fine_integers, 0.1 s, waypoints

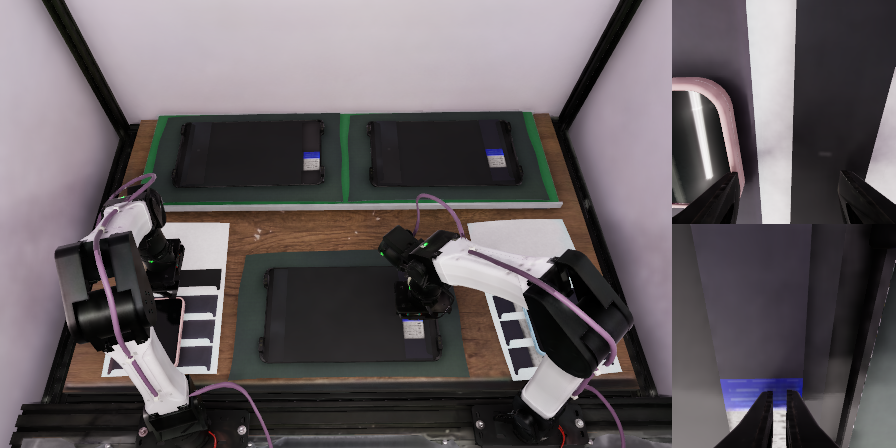R 209 -123 23, -1 -1 -100, -1 -100 1, 6. L 290 383 26, -7 -1 -100, 100 3 -7, 50. Camera -161 38 953, 54 0 -84, -2 -100 -1
20946,-12277,2311,31267,-158,-211,608,28975,38337,2605,-21559,-22232,898,5019

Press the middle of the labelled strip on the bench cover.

21138,-11993,829,31376,-307,-108,642,30363,38649,1273,-21919,-22434,283,4356
